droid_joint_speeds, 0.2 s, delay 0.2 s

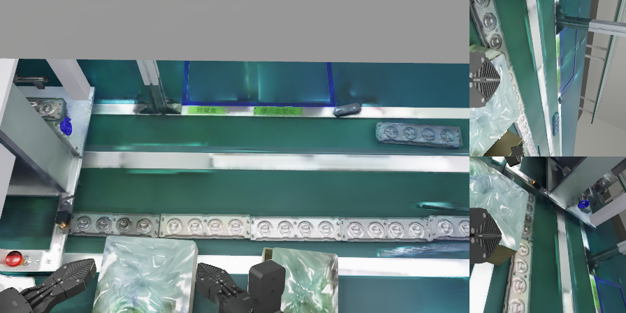R joints 18 -25 21 -155 -75 53 -48, 282 22 134, 57 58 -58, 37 -81 -45, 0. L joints 62 34 39 -140 51 21 -36, 288 239 134, 64 -66 -38, -59 -75 31, 0. Camera 144 -40 960, 42 1 -91, 1 -100 0

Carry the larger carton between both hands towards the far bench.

[0.22, -0.07, 0.21, 0.14, 0.53, -0.24, 0.27, 1.00, -0.05, -0.03, -0.23, 0.27, -0.20, -0.21, -0.09, 1.00]
